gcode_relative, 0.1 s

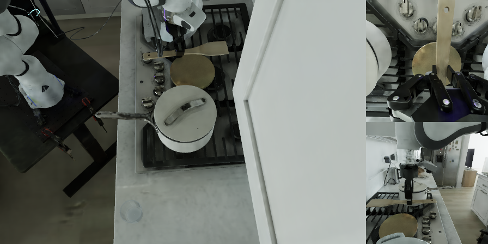R 489 375 190, -1 1 -100, -75 66 1, 23. Camera 961 -126 983, -31 34 -89, 75 66 -1

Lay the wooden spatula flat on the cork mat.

G91 G1 X-0.3 Y4.5 Z-17.9 A0.0 B0.0 C0.0 S0.2
